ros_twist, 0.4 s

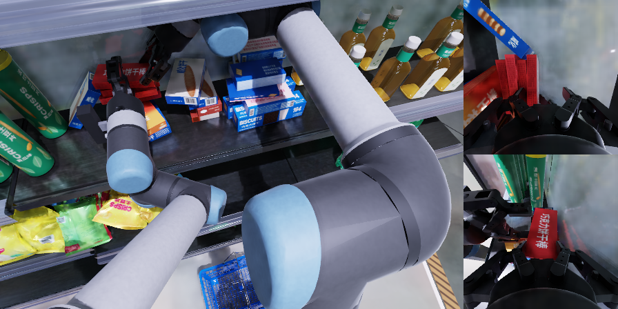R 715 59 1208, 9 69 -72, 100 -9 4, 65. L 692 107 1221, 100 0 -4, 4 -1 100, 85. Camera 159 -6 1631, 51 -15 -85, -28 -96 0

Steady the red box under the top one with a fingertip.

right_twist: {linear: {x: -0.010, y: -0.025, z: 0.029}, angular: {x: 0.03, y: 0.01, z: 0.00}}
right_gripper: {position: 0.055}
left_twist: {linear: {x: 0.003, y: 0.001, z: 0.000}, angular: {x: 0.00, y: 0.00, z: 0.00}}
left_gripper: {position: 0.085}
